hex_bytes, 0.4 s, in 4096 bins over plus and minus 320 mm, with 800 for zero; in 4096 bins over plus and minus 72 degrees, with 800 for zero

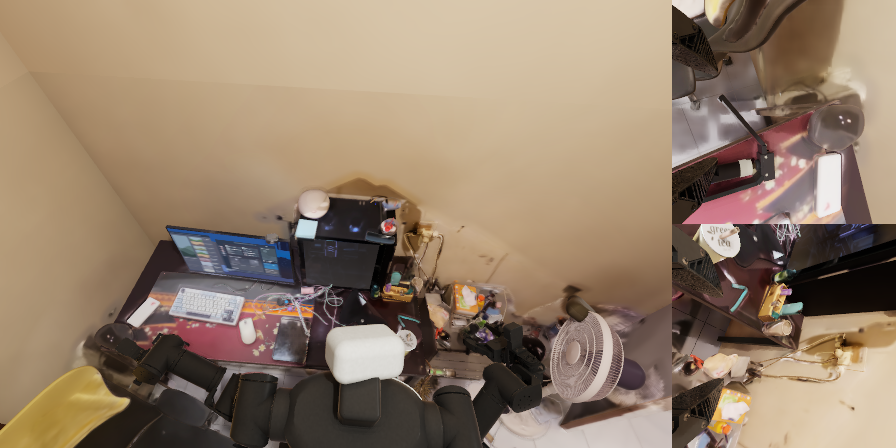R 539 1109 451, -24 58 78, 95 -2 31, 92. L -692 1277 358, -50 84 22, 40 0 92, 92. Camera 1367, 2 76 65, 100 -2 0

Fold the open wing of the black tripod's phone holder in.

80080080080080080000082C7E583180A8027F66F2
